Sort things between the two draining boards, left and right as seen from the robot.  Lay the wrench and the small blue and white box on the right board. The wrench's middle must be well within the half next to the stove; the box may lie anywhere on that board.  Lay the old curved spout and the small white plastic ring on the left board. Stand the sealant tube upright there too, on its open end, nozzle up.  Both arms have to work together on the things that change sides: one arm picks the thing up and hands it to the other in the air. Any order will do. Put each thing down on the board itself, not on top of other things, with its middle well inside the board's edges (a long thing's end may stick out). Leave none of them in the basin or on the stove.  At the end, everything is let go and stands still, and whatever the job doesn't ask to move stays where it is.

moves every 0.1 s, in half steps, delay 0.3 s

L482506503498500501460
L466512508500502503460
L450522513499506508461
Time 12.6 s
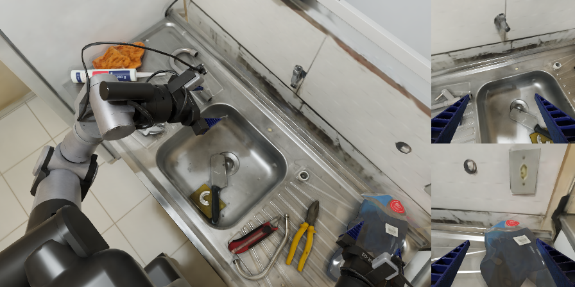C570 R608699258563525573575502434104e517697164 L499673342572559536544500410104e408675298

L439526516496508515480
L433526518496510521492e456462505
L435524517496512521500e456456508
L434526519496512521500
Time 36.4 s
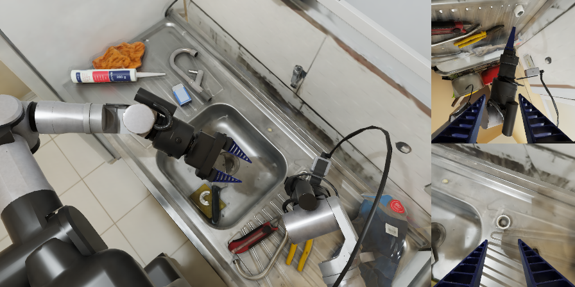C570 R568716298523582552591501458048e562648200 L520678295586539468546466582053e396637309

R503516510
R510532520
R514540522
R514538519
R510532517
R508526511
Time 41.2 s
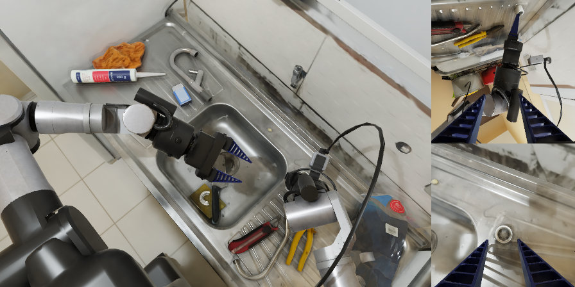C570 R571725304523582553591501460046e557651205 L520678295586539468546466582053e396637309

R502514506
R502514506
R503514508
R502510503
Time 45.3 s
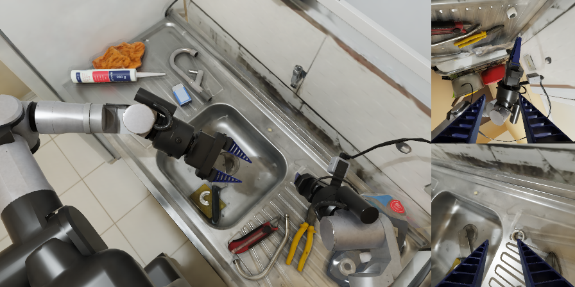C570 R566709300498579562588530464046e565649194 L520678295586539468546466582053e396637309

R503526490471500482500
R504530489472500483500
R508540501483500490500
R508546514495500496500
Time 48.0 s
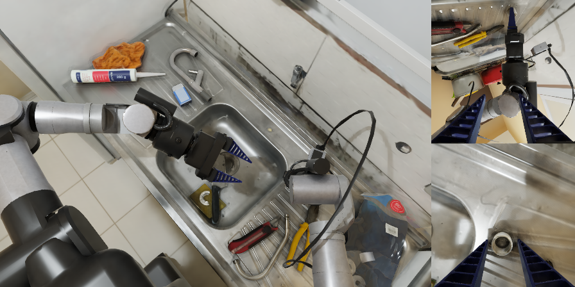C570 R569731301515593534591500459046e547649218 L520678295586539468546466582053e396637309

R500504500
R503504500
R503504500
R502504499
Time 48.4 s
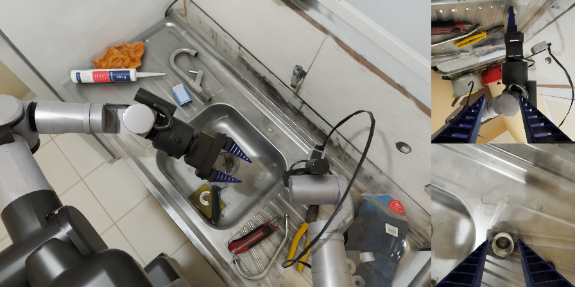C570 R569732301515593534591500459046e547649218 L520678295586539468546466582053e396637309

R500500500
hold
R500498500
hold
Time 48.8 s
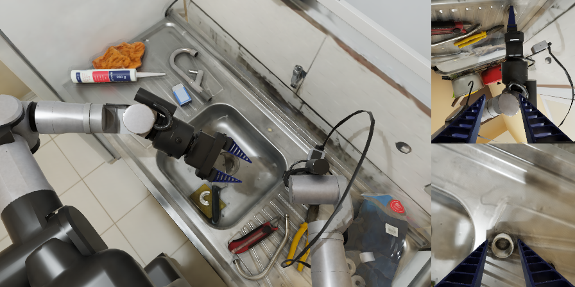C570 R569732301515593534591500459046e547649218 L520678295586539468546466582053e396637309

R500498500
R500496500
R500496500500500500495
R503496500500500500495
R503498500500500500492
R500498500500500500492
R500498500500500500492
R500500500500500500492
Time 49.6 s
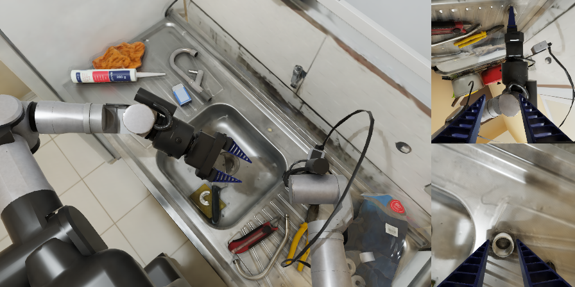C570 R569732301515593534591500459041e546649218 L520678295586539468546466582053e396637309

R502500499500500500492
R500500500500500500492
R500500500500500500492
R500500500500500500495
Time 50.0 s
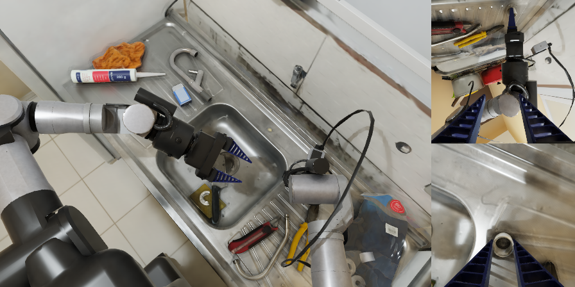C570 R569732301515593534591500459030e547649218 L520678295586539468546466582053e396637309

R500500500500500500495
R500500500500500500506
hold
hold
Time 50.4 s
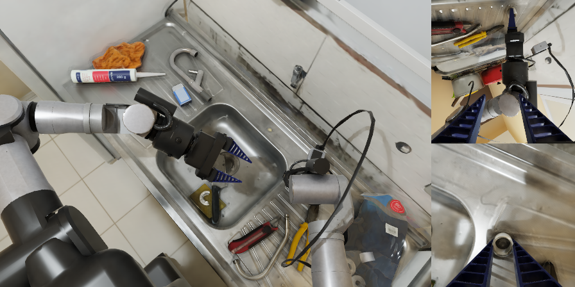C570 R569732301515593534591500459028e547649218 L520678295586539468546466582053e396637309

hold
R500498500
R500496500
R500494500
R500492500
R500492500
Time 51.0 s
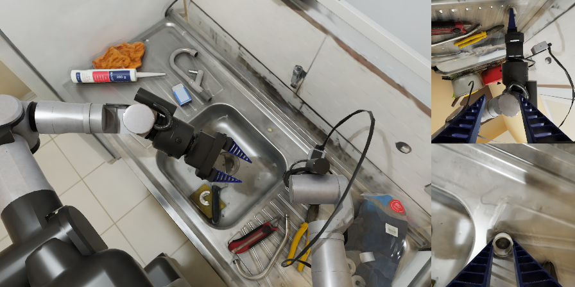C570 R569731301515593534591500459028e547649218 L520678295586539468546466582053e396637309

R501492502
R501496502
hold
hold
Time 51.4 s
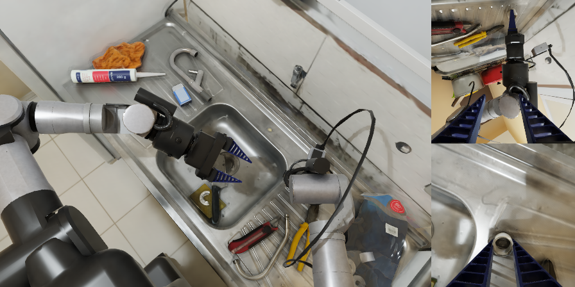C570 R569730301515593534591500459028e547648218 L520678295586539468546466582053e396637309

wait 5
L500502500
hold
R500480500 L498502501
R500462500
R500442500505500504500 L500502500
R493434498507498510500 L500504500
R490440497516496521500 L500504500
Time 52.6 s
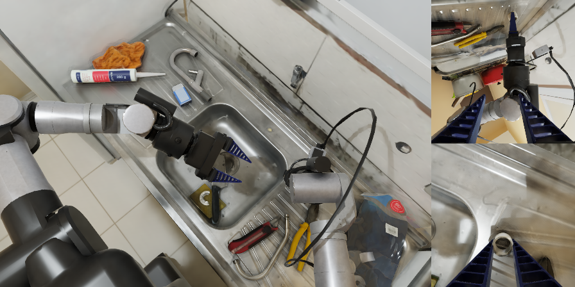C570 R569727301515593534591500459028e549647217 L520679295586539468546466582053e396637309

R487450500522496529500 L498504501
R491460492523496530500 L498504501
R484460492523496530500 L500504500
R483464490523496530500 L499504498
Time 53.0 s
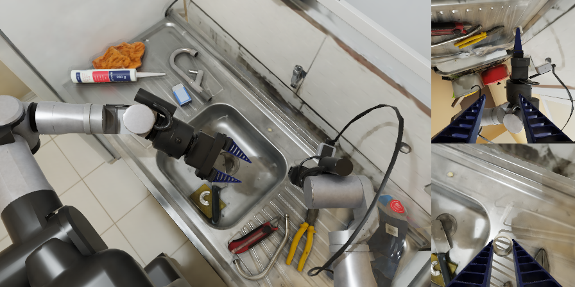C570 R567715301504591542591514462028e556644211 L520679295586539468546466582053e395638309

R481464492524496532500 L497504500
R480466487524496532500 L498504501
R478468487523496530500 L500504500
R475470486521496532500 L500504500
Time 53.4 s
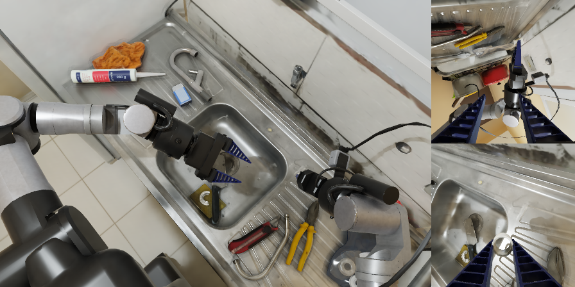C570 R563707299482580556586541470028e562647199 L520680295586539468546466582053e395638309

R475472486521498532500 L500504500
R475474486523498530500 L500504500
R472476486523496530500 L500506500
R469478486521496532500 L498506501
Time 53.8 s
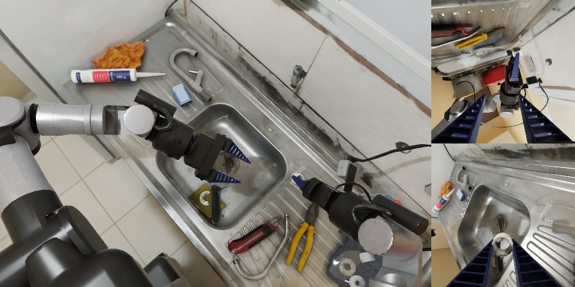C570 R557699297462563568575564482028e564654191 L520680295586539468546466582053e395639309

R468480487521496532500 L498504501
R468484487521496532500 L500504500
R466484488521496532500 L500506500
R464486489521496532500 L500506500
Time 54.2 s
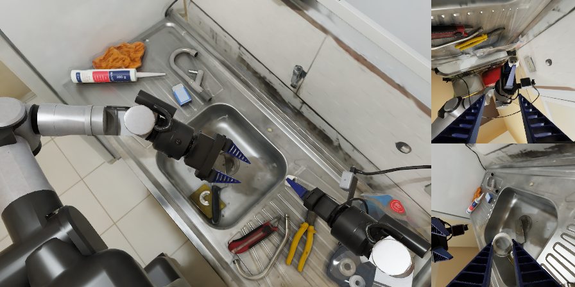C570 R550694295448540575558581497028e562663185 L520681295586539468546466582053e395639309

R463486490522496533500e458550504 L500504500
R462490493520498533500e456548511 L500504500
R466490495517498530500 L500504500
R479496496512498519500
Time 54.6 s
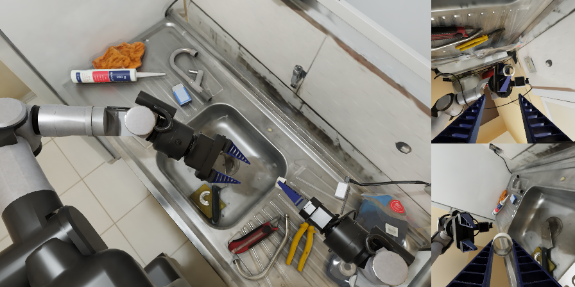C570 R542689292438514577538591514028e556671184 L520682295586539468546466582053e395640309

R483500500506500511500 L502502499
R482498503505500506500
R481498504504498505500
R487498502502500503500
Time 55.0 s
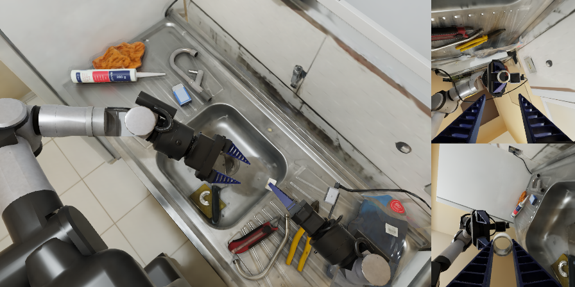C570 R536688292436494577522594525028e549678186 L520683295586539468546466582053e396640309

R488500501502500503500
R488500501
R490500503502500503500
R488500501 L502500499
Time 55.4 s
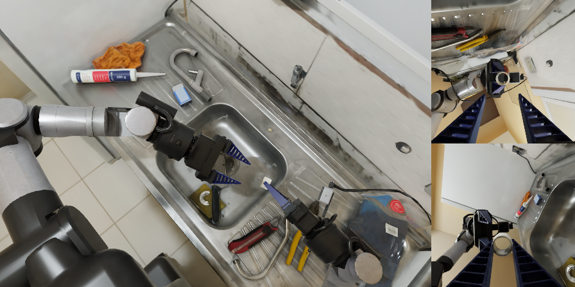C570 R533687292436490576519594528028e547680186 L520683295586539468546466582053e396641309

R491500502501498504500
R496500501
hold
hold
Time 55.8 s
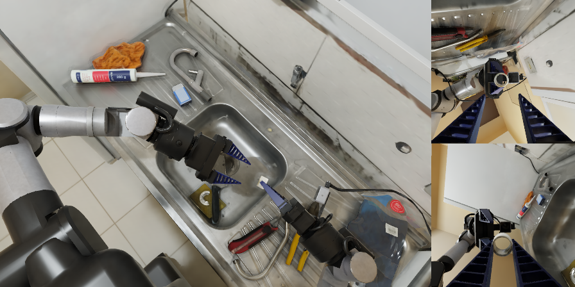C570 R530687293436488576516594529028e546681186 L520683295586539468546466582053e396641309

hold
L514510492495502494500
L528518484489504486500
L532518483493502490500
L530514490
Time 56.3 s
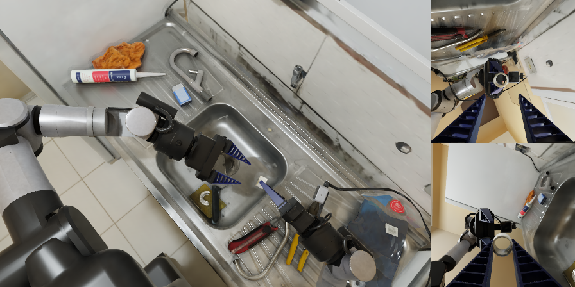C570 R530687293436487575515594529028e546681187 L521683295586538467546466582053e396642309

L526506491
L521508492
L518506494
L512506496
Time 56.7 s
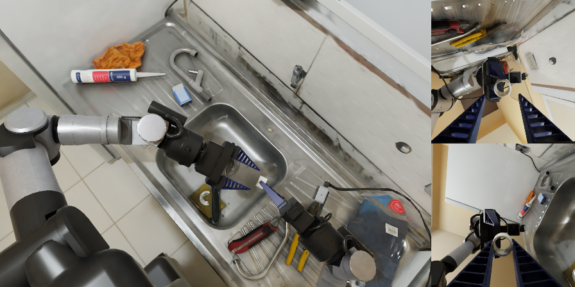C570 R530687293436487575515594529028e546681187 L527686292588532465545467583053e401651309

L510504497
L510504497
L510504497
L509504498
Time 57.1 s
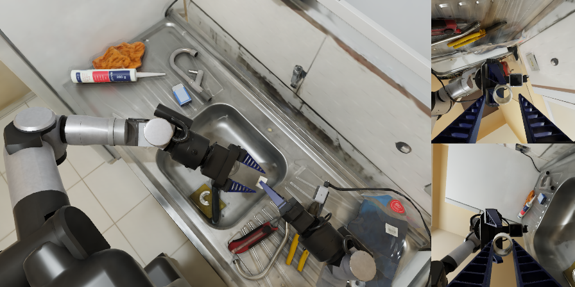C570 R530687293436487575515594529028e546681187 L530687290588532465545467583053e404653310

L507504500
L504502499500500500495
L501500502500500500495
L501500502500500500492
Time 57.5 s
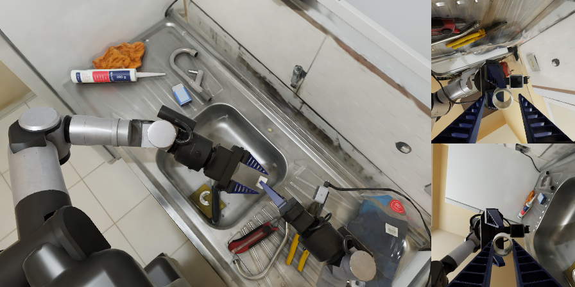C570 R530687293436487575515594529028e546681187 L532688290588532465545467583053e405653310

L500500500500500500492
L500500500500500500492
L500500500500500500492
L500500500500500500492
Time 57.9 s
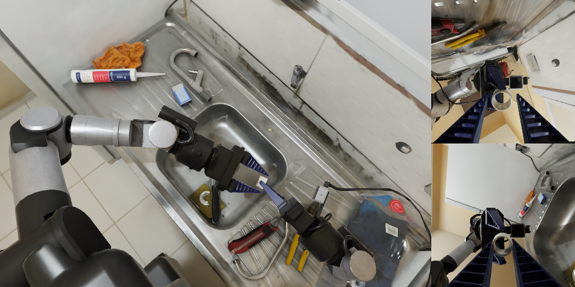C570 R530687293436487575515594529028e546681187 L533688290588532465545467583045e406654311

L500500500500500500492
L500500500500500500492
L500500500500500500492
L500500500500500500492
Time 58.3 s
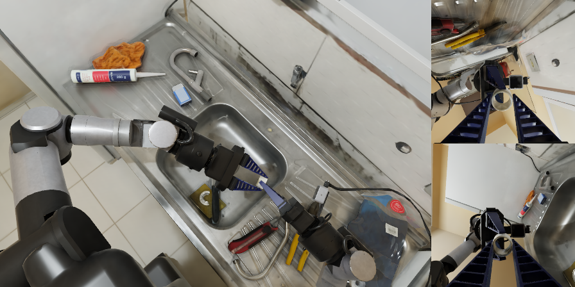C570 R530687293436487575515594529028e546681187 L533688290588532465545467583034e406654311

L500500500500500500492
L500500500500500500495
L500500500500500500495
L500500500500500500506
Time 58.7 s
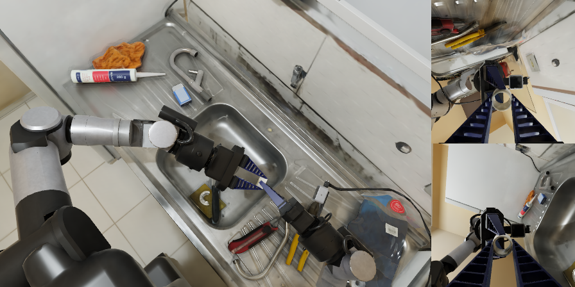C570 R530687293436487575515594529028e546681187 L533688290588532465545467583029e406654311

hold
hold
hold
R500500500500502500524
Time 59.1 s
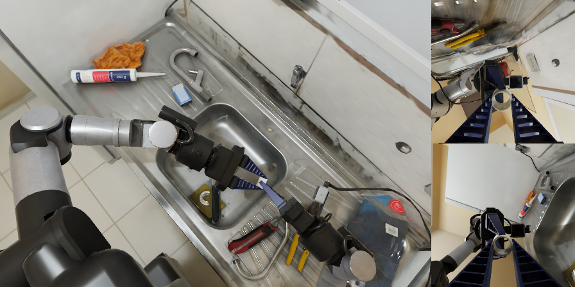C570 R530687293436487575515594529028e546681187 L533688290588532465545467583029e406654311

R500500500500500500524
R499502498499500498513
hold
hold
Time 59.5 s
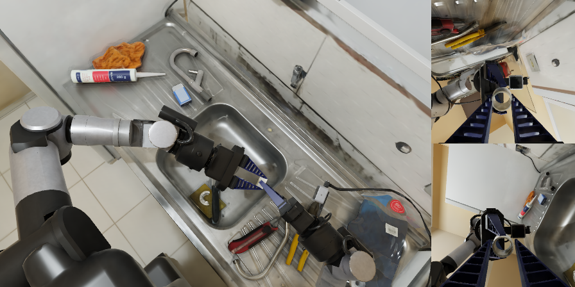C570 R530687293436487576515594529044e545681187 L533688290588532465545467583029e406654311

hold
hold
hold
hold
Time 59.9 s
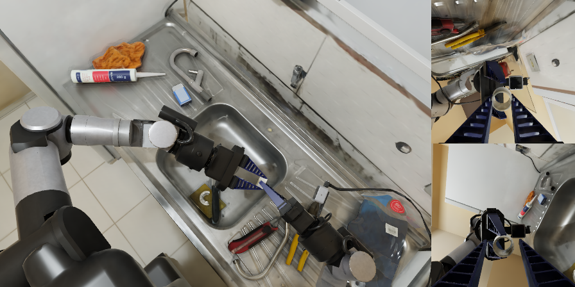C570 R530687293436487576516594529051e546681187 L533688290588532465545467583029e406654311

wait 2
R511500494 L483500508
R522500486 L466500518
R536498478 L453504531502500503500
R544498472 L447506540
R538502467491504492479 L447508545510502510500
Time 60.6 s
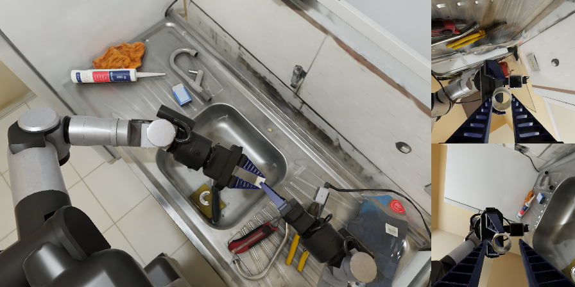C570 R531688292436488576516595528051e546681186 L530688291588532465545467583029e404653310

R531504464482506483479 L445510547516506515500
R515504464482504479489 L448508547520510517500
R508506467482502479500 L448514547523510520500
R502506466482502479500 L449512549526510521500
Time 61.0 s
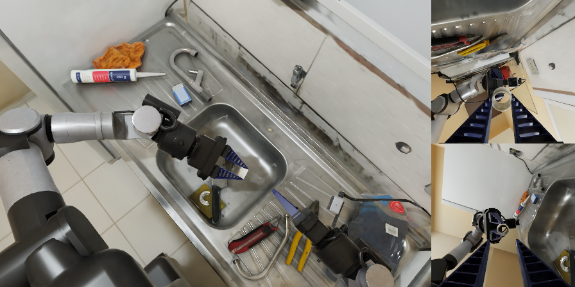C570 R539688286437495578520595523036e550679181 L519690298585538464549465580029e397648308

R502506466480504477500 L451512547526512521500
R499508466480504477500 L451512547526512521500
R499506466482502479500 L451512547526510521500
R498508467480502480500 L451514547526510521500
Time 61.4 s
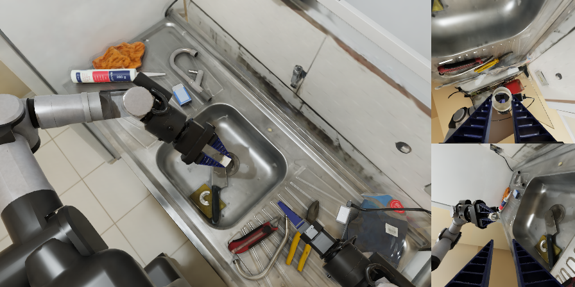C570 R542690278441516579535593507031e555676168 L508692307575556466561461569029e396636310

R498508467479504478500 L451516547526512521500
R495508466480504477500 L451516547526512521500
R493506468482502479500e515470474 L451516547526512521500
R492508466482502479500e513470480 L451516547526510521500
